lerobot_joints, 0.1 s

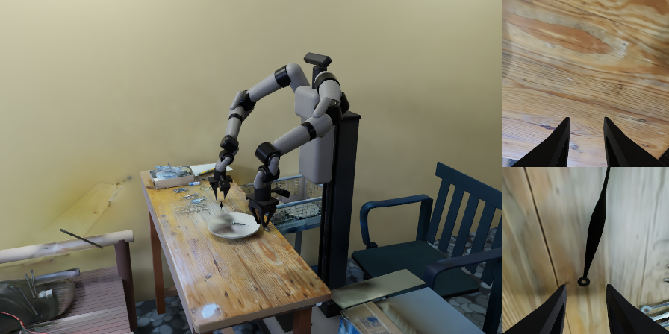R joints -56 27 -82 -90 13 56 -39, 411 -78 20, 1 0 -100, 100 -9 0, 33. L joints -61 57 -61 -59 -72 -68 -20, 411 437 142, 1 2 -100, -31 95 1, 28. Camera 907 1705 839, -32 -88 -34, -94 34 0
{"right_j1.pos": -55.6, "right_j2.pos": 26.8, "right_j3.pos": -81.6, "right_j4.pos": -89.9, "right_j5.pos": 12.8, "right_j6.pos": 56.0, "right_j7.pos": -39.2, "right_grip.pos": 37, "left_j1.pos": -60.7, "left_j2.pos": 57.5, "left_j3.pos": -60.6, "left_j4.pos": -59.4, "left_j5.pos": -72.1, "left_j6.pos": -68.4, "left_j7.pos": -20.2, "left_grip.pos": 31}

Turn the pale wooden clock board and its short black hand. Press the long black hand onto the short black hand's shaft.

{"right_j1.pos": -54.8, "right_j2.pos": 26.2, "right_j3.pos": -81.4, "right_j4.pos": -89.3, "right_j5.pos": 12.7, "right_j6.pos": 55.8, "right_j7.pos": -38.7, "right_grip.pos": 38, "left_j1.pos": -60.7, "left_j2.pos": 57.5, "left_j3.pos": -60.6, "left_j4.pos": -59.4, "left_j5.pos": -72.1, "left_j6.pos": -68.4, "left_j7.pos": -20.2, "left_grip.pos": 32}
